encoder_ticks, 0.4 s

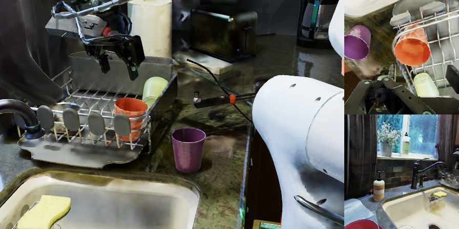R joints 48 -23 -73 -125 -44 113 105, 327 421 218, 31 -9 -95, 32 95 1, 74. Camera -595 68 545, 89 23 -40, 25 -97 0
2598,1789,1222,627,1543,3335,3238,74

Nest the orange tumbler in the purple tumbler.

2752,1697,988,712,1646,3382,3103,40
